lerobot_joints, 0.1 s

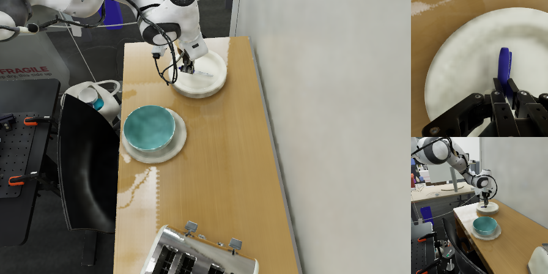R joints 24 57 -3 -77 10 138 34, 693 293 56, 3 10 -99, 34 93 11, 13. Camera 692 -448 930, 4 46 -89, 100 -7 1
{"j1.pos": 23.8, "j2.pos": 57.2, "j3.pos": -2.7, "j4.pos": -76.8, "j5.pos": 9.8, "j6.pos": 137.9, "j7.pos": 34.2, "grip.pos": 15}

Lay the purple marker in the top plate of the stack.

{"j1.pos": 23.6, "j2.pos": 59.0, "j3.pos": -2.4, "j4.pos": -74.6, "j5.pos": 10.0, "j6.pos": 137.8, "j7.pos": 34.2, "grip.pos": 3}
